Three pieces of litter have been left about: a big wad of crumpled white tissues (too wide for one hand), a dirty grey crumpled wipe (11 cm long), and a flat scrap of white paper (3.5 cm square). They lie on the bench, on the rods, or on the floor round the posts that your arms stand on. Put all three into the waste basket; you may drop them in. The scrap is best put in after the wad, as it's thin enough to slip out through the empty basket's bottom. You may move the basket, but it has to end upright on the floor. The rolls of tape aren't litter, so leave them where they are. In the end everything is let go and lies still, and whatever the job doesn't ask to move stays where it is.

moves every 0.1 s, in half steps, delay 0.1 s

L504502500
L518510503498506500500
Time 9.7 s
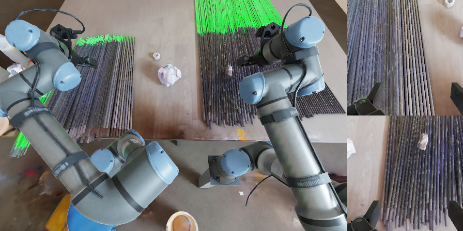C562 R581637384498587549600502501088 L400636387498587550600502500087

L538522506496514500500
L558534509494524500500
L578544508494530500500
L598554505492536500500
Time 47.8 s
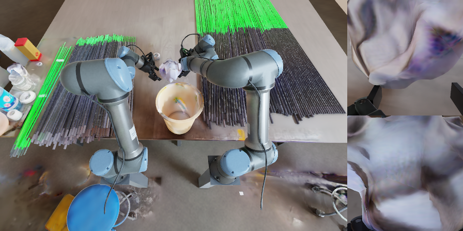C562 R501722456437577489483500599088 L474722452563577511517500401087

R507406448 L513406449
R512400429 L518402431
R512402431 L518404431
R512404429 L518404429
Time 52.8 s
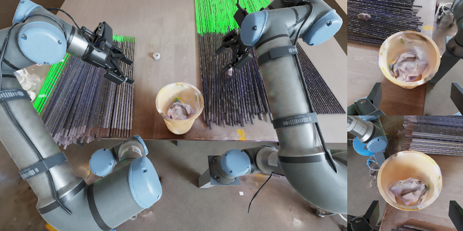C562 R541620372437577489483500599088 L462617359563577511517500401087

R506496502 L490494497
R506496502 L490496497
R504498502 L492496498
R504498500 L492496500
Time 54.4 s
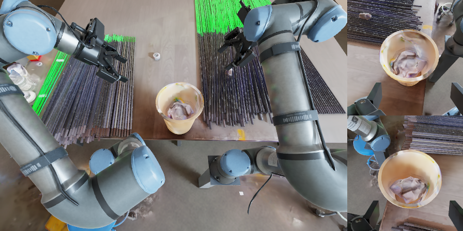C562 R543618372437577489483500599088 L458614358563577511517500401087

L496498498
L498498500
hold
hold
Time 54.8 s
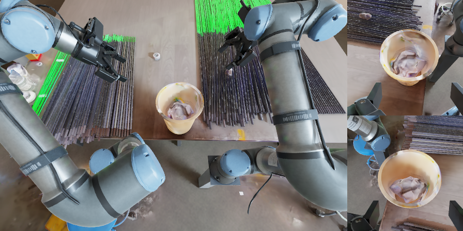C562 R544618373437577489483500599088 L457613358563577511517500401087

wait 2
R502502506502498500500
R507512522506494496500
R515526549512490493500
R524542575519482489500
R533556598523476485500
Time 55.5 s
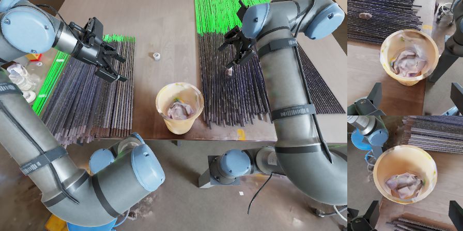C562 R546621378439579490478496598088 L457613358563577511517500401087

R542570616527470483500
R553584631529466480500
R562596644529460478500
R570606650530456474500
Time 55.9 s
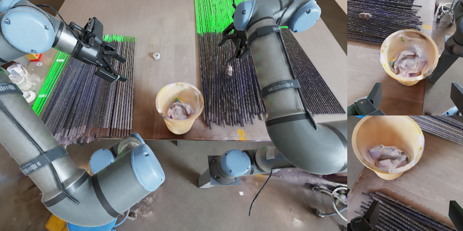C562 R554634400450586493459483590088 L457613358563577511517500401087

R578616655528454473500
R584626651526452473500
R590632647524450471500
R592634639520448471500
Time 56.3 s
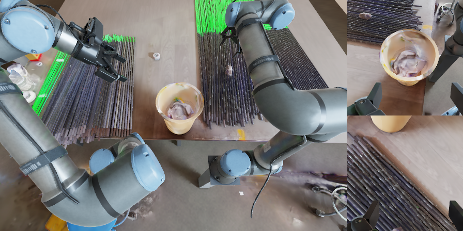C562 R568656428467594497431479570088 L457613358563577511517500401087

R593634629516450471500
R592630615512452473500
R587624601509456474500
R581614587507460478500
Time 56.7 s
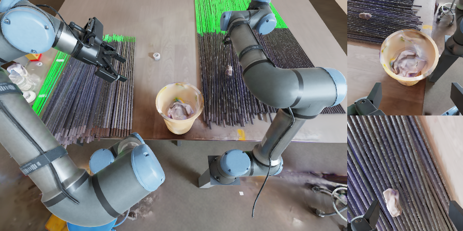C562 R585680451485599499410487542088 L457613358563577511517500401087

R570600572505466480500
R559582555503472484500
R544562540501478486500
R529538524500486492500
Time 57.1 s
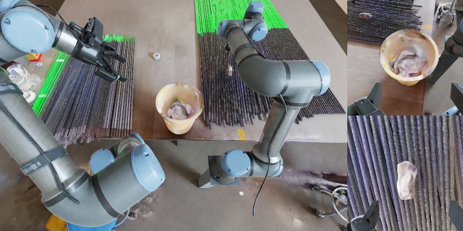C562 R597697463497600500402497522088 L457613358563577511517500401087

R513518511500494496500
R504504502
hold
hold
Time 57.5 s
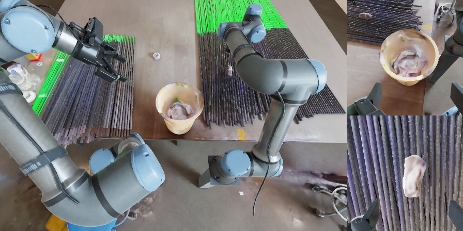C562 R599701465500600500402500518088 L457613358563577511517500401087

hold
R496534500500504500500
R488606495500514500500
R481668485500522500500
R481656481500520500500
R489582487500512500500
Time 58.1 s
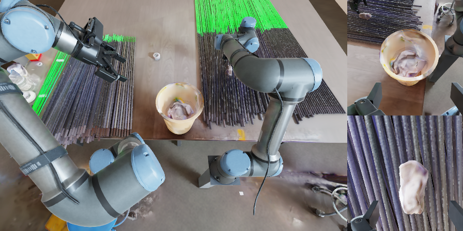C562 R598720464500600500404500527088 L457613358563577511517500401087

R496524496
hold
hold
hold
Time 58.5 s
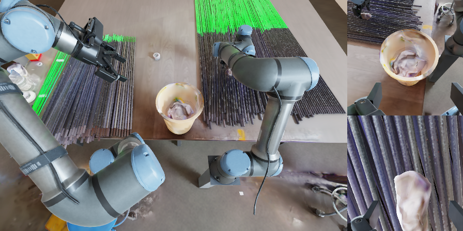C562 R597726463500600500405500530088 L457613358563577511517500401087

R498500500500498500460
R498500500500498500460
R498500500500500500460
R500500500500500500460
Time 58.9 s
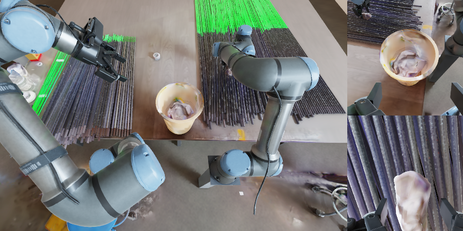C562 R597727463500600500404500530062 L457613358563577511517500401087

R500500500500500500460
R500500500500500500460
R500500500500500500466
R500500500500500500467
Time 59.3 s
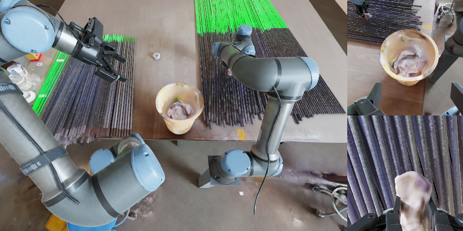C562 R597727463500600500405500530034 L457613358563577511517500401087

R500500500500500500467
hold
hold
hold
